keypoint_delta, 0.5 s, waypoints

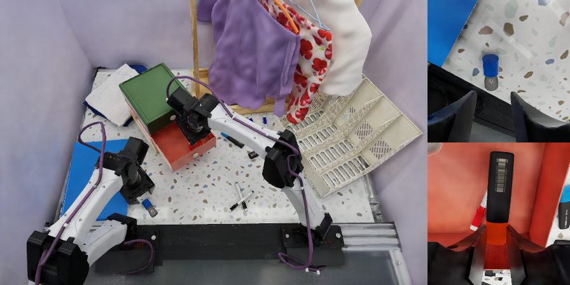R -58 848 473, -21 93 31, 79 -3 61, 26. L -229 884 280, -10 99 13, 76 -1 65, 44. Camera 973, 1 88 48, 100 -1 0

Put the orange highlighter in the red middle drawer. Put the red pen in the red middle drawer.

R498503498495501499519495516 L499507495508503489499500485
